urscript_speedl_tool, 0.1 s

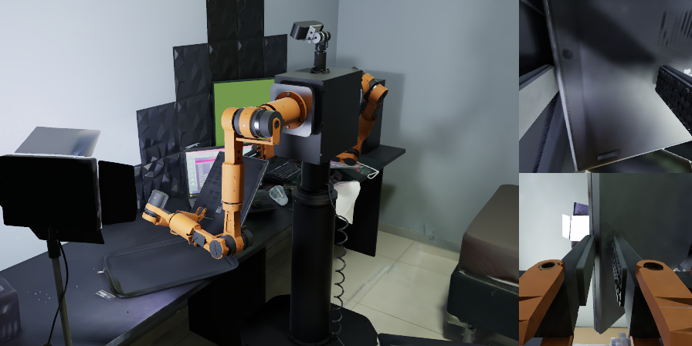R -48 628 1905, -53 -1 -85, -1 100 -1, 15. L -191 847 1696, 52 48 70, 26 -87 41, 73. Camera 897, 0 34 94, 100 0 0

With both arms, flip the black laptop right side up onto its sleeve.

speedl(in_tool([0.005, 0.016, -0.005, 0.00, 0.00, 0.00]), a=5) # right
rq_move(206) # right
speedl(in_tool([0.000, -0.015, 0.007, 0.00, 0.00, 0.00]), a=5) # left
rq_move(0) # left
